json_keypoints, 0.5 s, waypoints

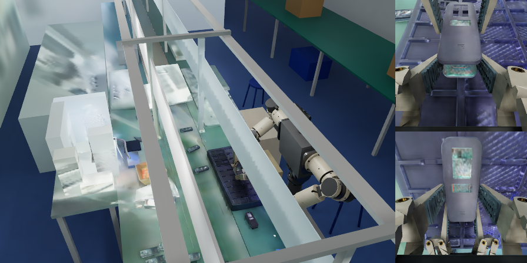R 349 -174 112, -2 8 -100, -100 -1 2, 46. L 348 -129 88, 1 -71 -70, -100 -2 0, 45. Camera 1052 1438 1777, -19 -77 -60, -97 24 0
{"right": {"points": [351.0, -183.7, 231.6, 381.7, -174.1, 111.4, 315.6, -174.9, 112.6]}, "left": {"points": [346.6, -43.7, 171.9, 315.5, -130.0, 88.0, 380.6, -128.7, 87.8]}}

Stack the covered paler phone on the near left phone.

{"right": {"points": [351.2, -177.9, 225.9, 376.3, -168.0, 105.7, 321.1, -168.8, 106.8]}, "left": {"points": [347.0, -43.0, 171.2, 321.9, -129.0, 87.0, 375.2, -127.9, 86.9]}}
